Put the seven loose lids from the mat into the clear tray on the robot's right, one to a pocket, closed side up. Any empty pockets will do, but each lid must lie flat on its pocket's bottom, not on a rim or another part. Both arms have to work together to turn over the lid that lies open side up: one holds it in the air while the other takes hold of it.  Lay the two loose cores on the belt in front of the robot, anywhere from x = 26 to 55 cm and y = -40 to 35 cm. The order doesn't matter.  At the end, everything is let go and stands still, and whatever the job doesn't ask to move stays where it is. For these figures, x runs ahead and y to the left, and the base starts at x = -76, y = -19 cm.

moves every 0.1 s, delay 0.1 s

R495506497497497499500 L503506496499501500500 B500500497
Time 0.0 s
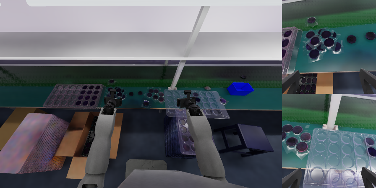C556 R589680362509559581599486499089e580653210 L444682364491559580599516499089e450653212 E500555

R490515492494495498500 L508513491497502499500
R486521488491492497500 L513523485494502499500
R487524487489491495500 L517531479492503499500
R491523488490492495500 L518531479492504499500
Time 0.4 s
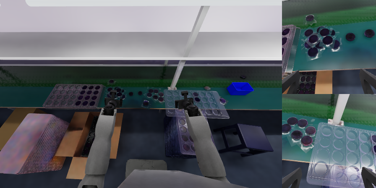C556 R583687359503567575598484510089e583653210 L447686360493563578599515497089e450653210 E500555

R492521489491492496500 L516532478492504499500
R490520490491492496500 L516532478492504499500
R489522489490492495500 L517533477492504499500
R489522489490492495500 L517534476491504499495
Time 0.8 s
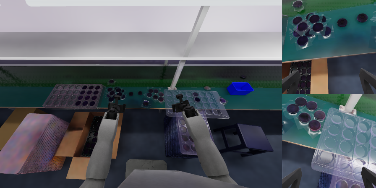C556 R577695355499576566595482523089e590651211 L453697352498570571599513490089e450653206 E500555

R489521489490491496500 L517533476491504499495
R491520490491492496500 L516532478492503499500
R493520490491492495500 L516532477492503499500
R491521490491492495500 L517533476492504499500
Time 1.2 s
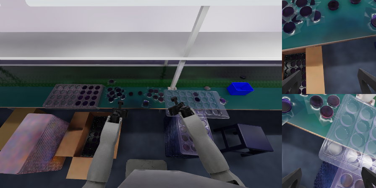C556 R572702351495583556592482536089e594650214 L457707346501576565598511486084e450653203 E500555

R490521490491492496500 L518533476492504499500
R492521490490492496500 L518533476491504499500
R491521489490492495500e455510500 L516532476491504499500
R485524487489493496500e455509502 L517531477492504499500
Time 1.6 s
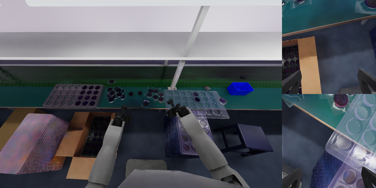C556 R572708349496589545585479548089e593650218 L465719336506583555598507479084e451653201 E500555

R469529481487490498495e466506505 L516532477492503499495
R471529482488491498495 L516533475492504499495
R483522488491493497500 L515529478492504499500
R488521491490492496500 L513523482494503499500
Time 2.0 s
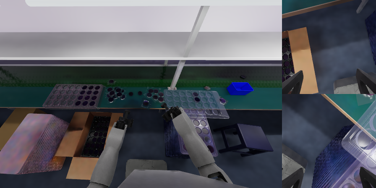C556 R558720341493596528577488563084e583652221 L471730328510588546597503474079e451653200 E500555

R489522491489490495500 L508517487496502499500
R488518492491492497500 L506511491497501500500
R491515492493494497500e489500509 L504506495
R496515493494495496500e484501507 L504504497
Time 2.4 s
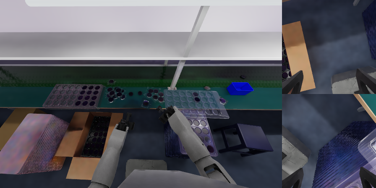C556 R555727338496599515568492572084e582651227 L472734325511590543596502473079e451653200 E500555

R492516492493495497500 L503504497
R485513491494495499500 L503504497
R491508496496496499500e485501504 L503503497
R497507497497497499500e481501501 L503503497
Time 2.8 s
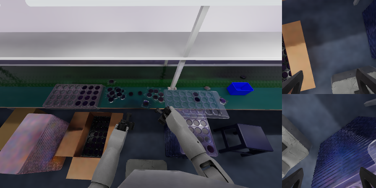C556 R552732335498600507563495577084e578651230 L472735325511590543596502473079e451653200 E500555

R494508495497498499500 L502502498
R490509492496498500500 L501502499
R492508493496497499500 L500501499
R496507496497497498500e481500501
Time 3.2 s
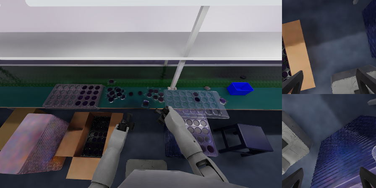C556 R550734334499600504562498578084e574651230 L472735325511590542596502472079e451653200 E500555

R498504498e477501499
R492503496
R491503494
R497504494
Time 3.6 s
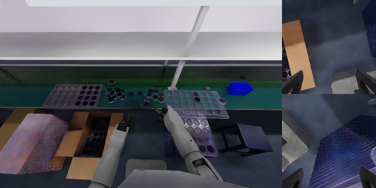C556 R550735335500600503560498580084e569651231 L472735324511590542596502472079e451653200 E500555

R500503496
R500502497
R500501498
hold
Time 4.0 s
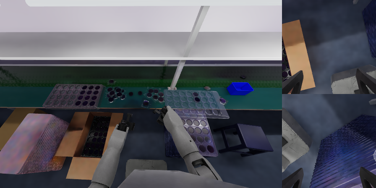C556 R550735334500600502560498580084e569651231 L472735324511590542596502472079e451653200 E500555

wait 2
B505500500
B510500500
B515501500
B518501500
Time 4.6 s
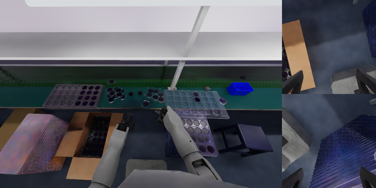C556 R549735335500600502560498580084e569651232 L472735325511590542596502472079e451653201 E500555

B519501500
B519501500
B519502500
B520502500
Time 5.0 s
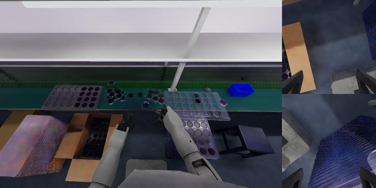C556 R546734332500600502560498580084e566650228 L469733322510590542596502473079e449651197 E500555

B520502500
B520502500
B520502500
B519502500
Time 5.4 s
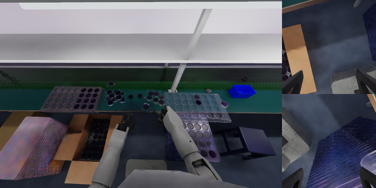C556 R551735334500600502561498579084e570651230 L474735325511590542596502472079e452652200 E500555

B519502500
B519502500
B519502500
B520502500
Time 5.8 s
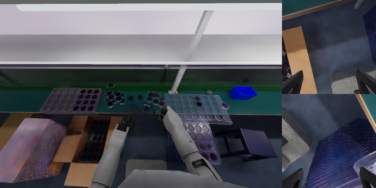C556 R550733334500600502561498580084e569649230 L473733325511590542596502472079e452650201 E500555

B520502500
B520502500
B520502500
B519503500
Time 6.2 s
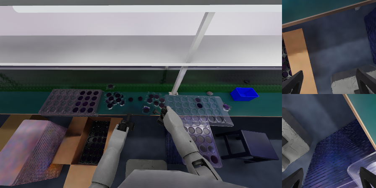C556 R548735332500600502561498579084e566651228 L471735323511590542596502471079e448652199 E500555

B519503500
B519502500
B519502500
B520502500
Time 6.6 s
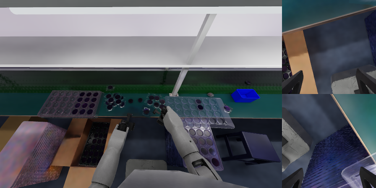C556 R547736335500600502561498579084e565652231 L470736327511590542596502471079e447653203 E500555

B520502500
B520502500
B520502500
B519502500
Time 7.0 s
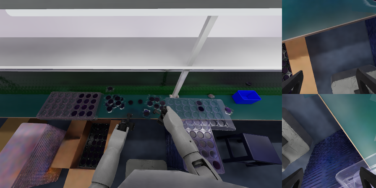C555 R550733334500600502560498580084e570649231 L473733324510590542596502473079e453650200 E500555

B519502500
B519502500
B519502500
B520502500
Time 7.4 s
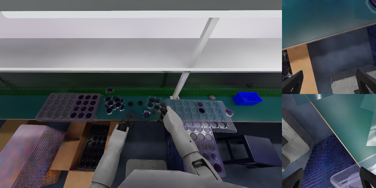C555 R550730334500600502561498579084e569646230 L473730325511590542596502472079e451647200 E500555

B520502500
B520502500
B520502500
B519503500
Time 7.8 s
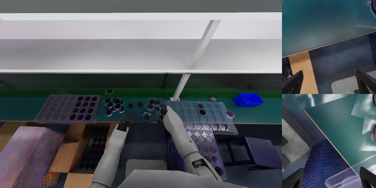C556 R547729336500600502560498580084e567645232 L470729326510590542596502473079e449646201 E500555

B519503500
B519503500
B520502500
B520502500
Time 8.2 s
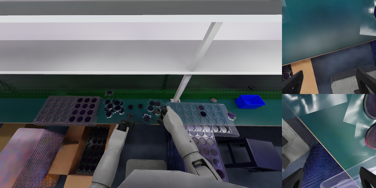C556 R544732330500600502561498579084e563648227 L467732321511590542596502472079e445649197 E500555

B520502500
B520502500
B519502500
B519502500
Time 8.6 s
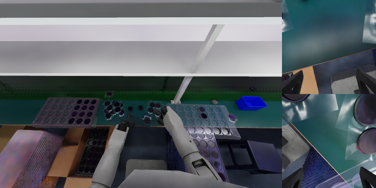C556 R546734330500600502562498579084e563650227 L469734322511590542596502471079e445651198 E500555

B519502500
B519502500
B520502500
B520502500
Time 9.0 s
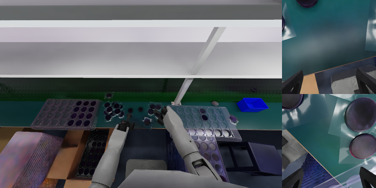C556 R547734333500600502561498579084e565650229 L469734324511590542596502471079e447651200 E500555

B520502500
B520502500
B519502500
B519502500
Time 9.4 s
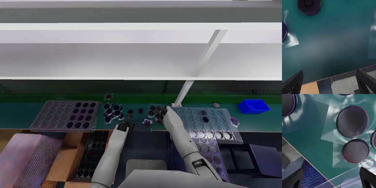C555 R548732334500600502560498580084e568648231 L471732325511590542596502472079e450649201 E500555

B519502500
B519502500
B520502500
B520502500
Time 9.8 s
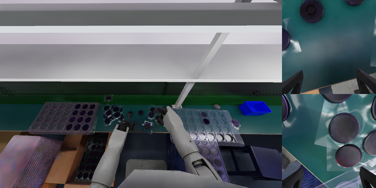C556 R551737332500600502560498580084e570653229 L473737323511590542596502472079e452654198 E500555

B520502500
B520502500
B519502500
B519503500
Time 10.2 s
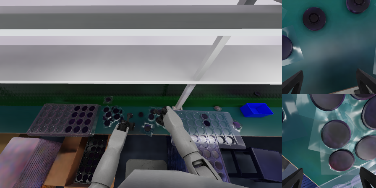C555 R550734335500600502561498579084e568650231 L473734326511590542596502471079e451651202 E500555

B519503500
B519503500
B520502500
B520502500
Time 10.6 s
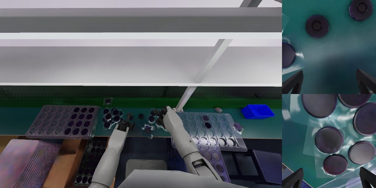C555 R546728336500600502561498579084e564645233 L469728328511590542596502471079e446646204 E500555

B520502500
B520502500
B519502500
B519502500
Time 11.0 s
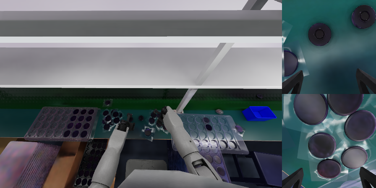C556 R549730332500600502561498579084e567646229 L472730323511590542596502472079e450647199 E500555

B519502500
B519502500
B520502500
B520502500
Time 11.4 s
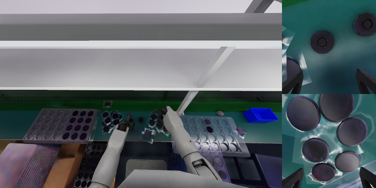C556 R554730332500600502561498579084e572646229 L477730323511590542596502472079e455647199 E500555

B520502500
B520502500
B519502500
B519502500
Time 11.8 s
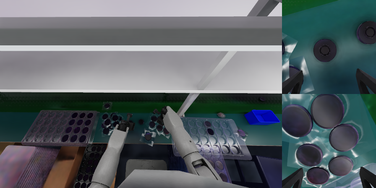C556 R548736336500600502561498579084e567652233 L471736327511590542596502472079e449653203 E500555

B519502500
B519502500
B520502500
B520502500
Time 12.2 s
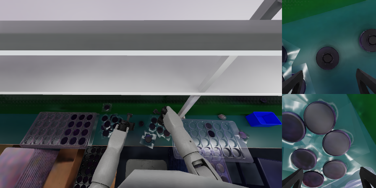C556 R549733334500600502561498579084e567649230 L472733325511590542596502471079e449650201 E500555

B520502500
B520502500
B515502500
B509502500
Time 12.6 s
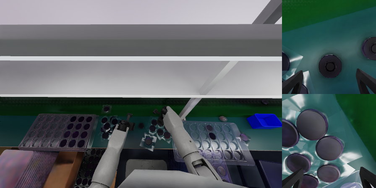C556 R548733333500600502562498579084e566650229 L471733325511590542596502471079e448651200 E500555

B505502500
hold
hold
hold
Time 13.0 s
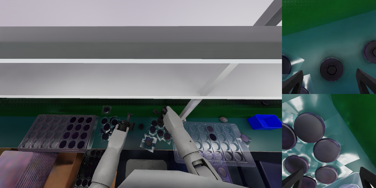C556 R548737332500600502560498580084e567653229 L471737322510590542596502473079e450654198 E500555

hold
R501506502
R502512504
R500517500
R497516499499500501500e483499504
R496514498e482499502
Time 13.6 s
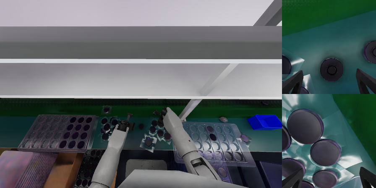C556 R550743331501600501560499580084e565653230 L471737322510590542596502473079e450654198 E500555

R493512497
R493510497
R497507499
R498506499
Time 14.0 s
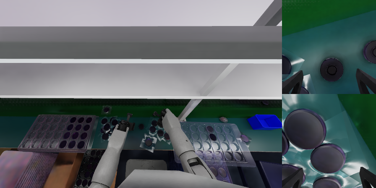C556 R548748330501600500559499581084e561653230 L471737322510590542596502473079e450654198 E500555

R499505499
R498505499
R497506498
R497505498
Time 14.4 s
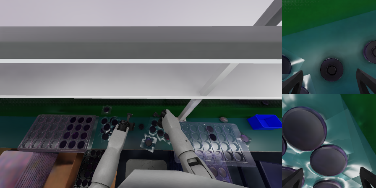C556 R549750329501600501559499581084e561653230 L471737322510590542596502473079e450654198 E500555

R498502499
R498500501
hold
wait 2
R498503501 L501505502
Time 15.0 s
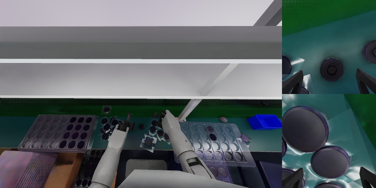C556 R548751329501600501559499581084e560653230 L471737322510590542596502473079e450654198 E500555

R497506501500500501500 L502510505
R496508501 L502522500
R496508501 L503529496
R497504501500500501467 L503525494
